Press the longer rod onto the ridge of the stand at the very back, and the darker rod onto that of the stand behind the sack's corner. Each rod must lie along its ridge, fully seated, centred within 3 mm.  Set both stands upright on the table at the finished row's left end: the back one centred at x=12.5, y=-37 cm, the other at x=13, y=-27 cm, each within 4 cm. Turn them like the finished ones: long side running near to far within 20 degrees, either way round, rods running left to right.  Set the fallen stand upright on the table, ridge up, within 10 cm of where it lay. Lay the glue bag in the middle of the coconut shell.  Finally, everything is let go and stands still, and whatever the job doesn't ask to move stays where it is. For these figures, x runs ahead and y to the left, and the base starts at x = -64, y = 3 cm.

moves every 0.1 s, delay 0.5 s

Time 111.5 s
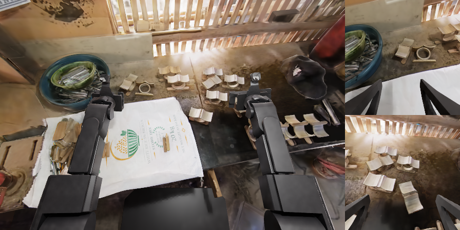C560 R578628348511552585599484497099e581607230 L443630349495552585599513498057e434607231

B515507521
B515507520
B515507520
B516507520
B516507520
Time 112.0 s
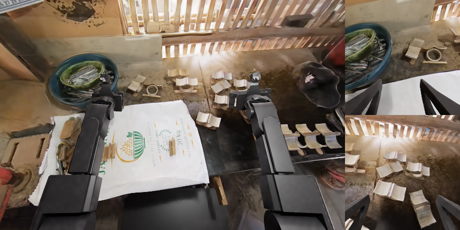C560 R576629354509552585599484499099e581608236 L440631352493552585599513501057e434608234

B516507520
B516507521
B515507521
B515507520
B515506520
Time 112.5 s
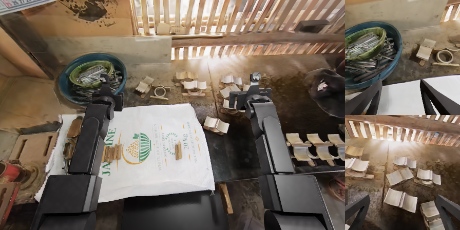C560 R573629351510552585599484498099e577608233 L437631351494552585599513499057e430608232

B515506520
B516506521
B516507521
B516507521
B516507521
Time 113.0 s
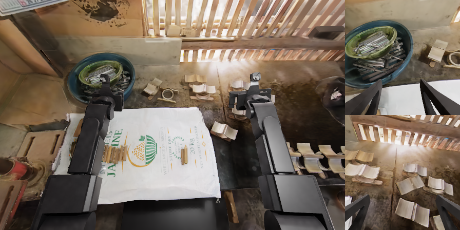C560 R574626349509552585599484499099e579605231 L438628348493552585599513500057e432605230

B516507520
B515507520
B515507520
B515507520
B516507520
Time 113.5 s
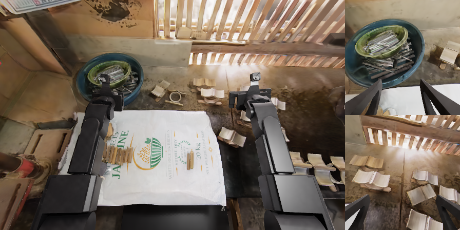C560 R576626352509552585599484499099e581605234 L440628351493552585599513500057e434605232

B516507521
B516507521
B516507521
B516507520
B516507520
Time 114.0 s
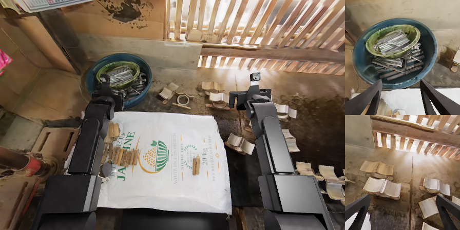C560 R573625353509552585599484500099e579605235 L438628350493552585599513501057e432605232

B516506520
B516506520
B515506521
B515507521
B515507521
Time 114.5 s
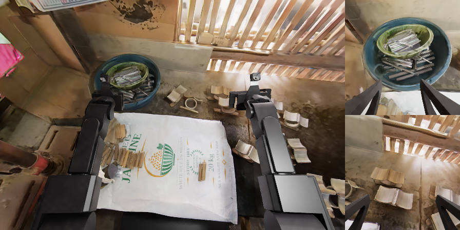C560 R573627352509552585599484499099e578606234 L438629351493552585599513500057e431606232

B516507520
B516507520
B516507520
B516507520
B516507520
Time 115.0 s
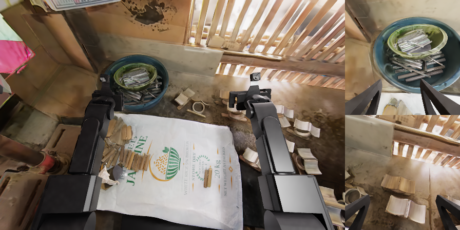C560 R576626355508552585599484500099e582605237 L441628352492552585599513501057e435605234

B516506521
B516506521
B516506521
B516507520
B516507520
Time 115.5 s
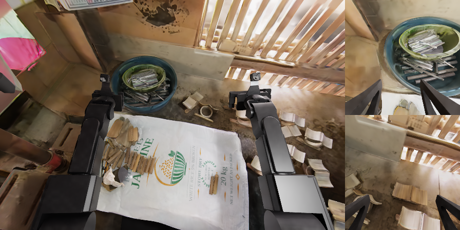C560 R571629354508552585599484500099e578608236 L435631351492552585599513502057e431608232

B516507520
B516507520
B516506521
B516506521
B512505515
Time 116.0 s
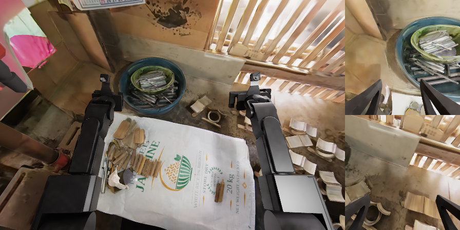C560 R575624354509552585599484499099e580603236 L440626353493552585599513500057e433603235

B508504509
B504502505
hold
hold
hold
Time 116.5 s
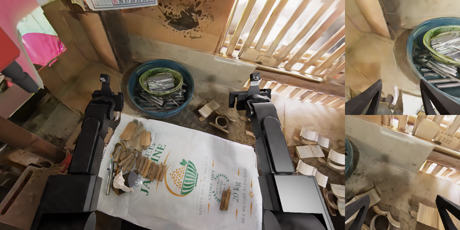C561 R574628352511552585599484498099e578608234 L439631353495552585599513499057e431608235

hold
R507501494495494498500
R515501488491488496500
R528495486491487493500
R527497484491486493500
R522499483490486495500
R523501483489487494500
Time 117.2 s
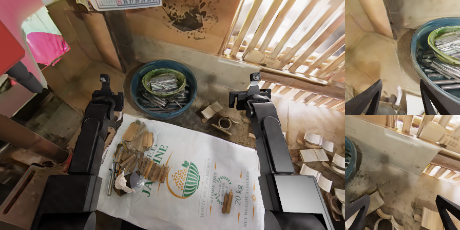C560 R577628354507554584599485502099e585606236 L442630352493552585599513501057e436607233

R524501484490486494500
R524503485490486494500
R526509485489487494500
R523512486488487495500
R524512488489487494500
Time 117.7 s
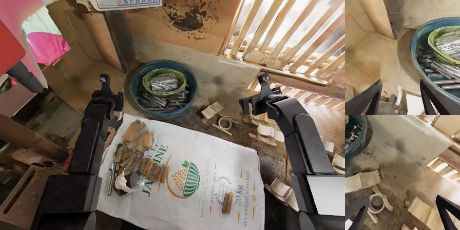C560 R585628347491568573593480530099e602599235 L442630352493552585599513501057e436607233

R525513488489486494500
R525517486488487494491
R525519486488487494491
R524521486488487495490
R527523486488488494500
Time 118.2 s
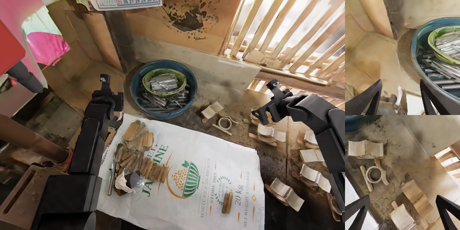C560 R595631338481581555580480557099e618589236 L442630352493552585599513501057e436607233

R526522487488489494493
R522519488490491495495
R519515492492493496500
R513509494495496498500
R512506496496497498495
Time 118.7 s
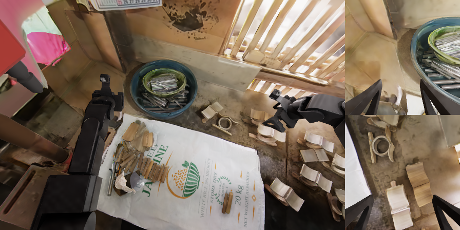C560 R604639331477592533560487579087e627578243 L442630352493552585599513501057e436607233

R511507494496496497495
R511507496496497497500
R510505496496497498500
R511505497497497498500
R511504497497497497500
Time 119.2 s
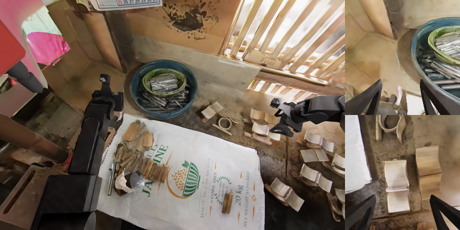C560 R611646326478596518547495588080e629573250 L442630352493552585599513501057e436607233

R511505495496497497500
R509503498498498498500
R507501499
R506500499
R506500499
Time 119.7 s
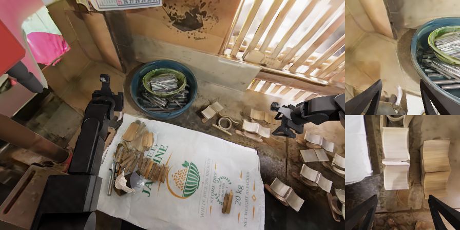C560 R613649324479597511541498591076e629571254 L442630352493552585599513501057e436607233

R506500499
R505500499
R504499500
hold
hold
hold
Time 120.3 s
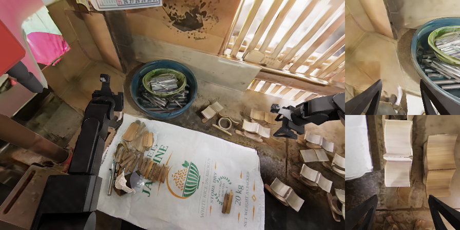C560 R615650324480598509538500592076e630570255 L442630352493552585599513501057e436607233

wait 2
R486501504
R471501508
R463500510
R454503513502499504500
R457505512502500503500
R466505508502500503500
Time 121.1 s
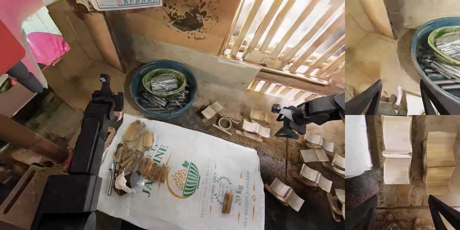C560 R616650323482598508539500592076e629570255 L442630352493552585599513501057e436607233

R477509504501499503500
R489515500
R494521498
R491524497
R491523498
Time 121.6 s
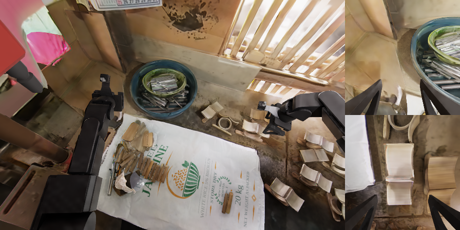C560 R603651327483598507539500592076e624575258 L442630352493552585599513501057e436607233

R493520500
R494515500
R493512499
R492507501
R492504501
